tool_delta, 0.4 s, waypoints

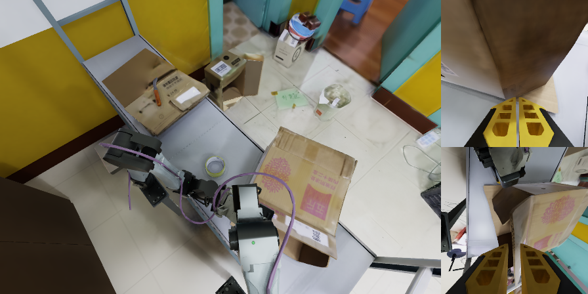R 108 643 84, 28 92 27, 45 -38 81, 13. L 61 858 164, 84 50 -19, -23 1 -97, 0. Camera 914, 0 90 44, 100 0 0

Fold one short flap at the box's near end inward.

R444502482482513533499 L530514520525510486500
